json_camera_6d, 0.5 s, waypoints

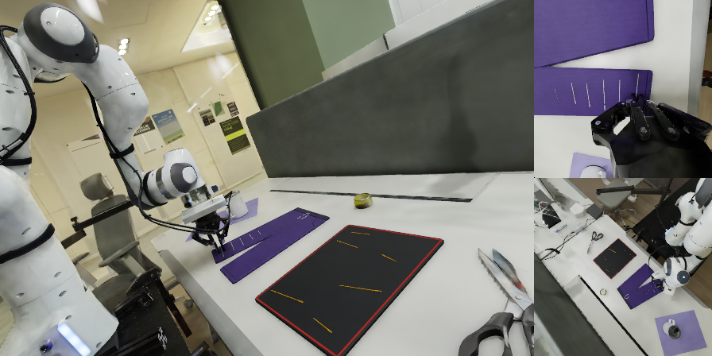R -154 231 907, 37 91 20, -89 41 -21, 14. Camera 353, -37 -91 -20
{"arm": {"position": [-0.154, 0.231, 0.907], "rotation": [0.271, 0.096, -0.958, -0.887, 0.410, -0.210], "gripper": 0.014}}

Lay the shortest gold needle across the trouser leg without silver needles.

{"arm": {"position": [-0.141, 0.190, 0.894], "rotation": [0.274, 0.098, -0.957, -0.888, 0.407, -0.213], "gripper": 0.030}}
